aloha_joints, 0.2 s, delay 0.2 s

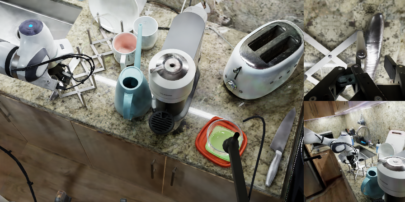R joints 60 64 -52 -96 60 129 -1, 639 170 32, 2 -2 -100, 30 95 -1, 43. Camera -27 -217 1256, 45 3 -89, 7 -100 0
[1.040, 1.109, -0.908, -1.673, 1.042, 2.251, -0.009, 0.48]

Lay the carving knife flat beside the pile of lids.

[1.019, 1.145, -0.894, -1.638, 1.052, 2.274, -0.009, 0.48]
